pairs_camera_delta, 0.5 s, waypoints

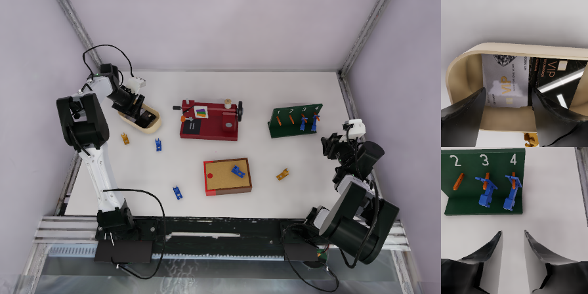R 389 -28 874, -11 -72 69, 99 -11 4, 24. L -380 -145 1052, 20 16 97, 87 43 -25, 59. Camera 874, -1 -48 -88

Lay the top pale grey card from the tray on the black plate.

R: position x=+0 y=+0 z=+0 rotation rx=+0.0 ry=-0.1 rz=+0.0 grip=-1 | L: position x=+0 y=+0 z=+0 rotation rx=+0.2 ry=-0.1 rz=+0.0 grip=-5
